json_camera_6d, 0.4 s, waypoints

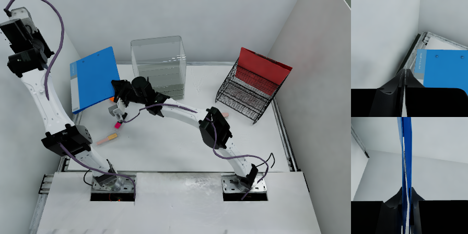R -275 -146 858, -94 -21 27, -16 -44 -88, 5. L -506 -260 734, -42 -55 72, 89 -38 23, 0. Camera 965, 0 -48 -88
{"right": {"position": [-0.275, -0.146, 0.858], "rotation": [-0.305, 0.873, -0.382, -0.156, -0.441, -0.884], "gripper": 0.005}, "left": {"position": [-0.506, -0.260, 0.734], "rotation": [-0.146, -0.741, -0.656, 0.894, -0.383, 0.233], "gripper": 0.000}}

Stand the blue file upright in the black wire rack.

{"right": {"position": [-0.258, -0.166, 0.795], "rotation": [-0.265, 0.880, -0.395, -0.129, -0.438, -0.890], "gripper": 0.000}, "left": {"position": [-0.505, -0.269, 0.699], "rotation": [-0.125, -0.676, -0.726, 0.885, -0.407, 0.226], "gripper": 0.000}}
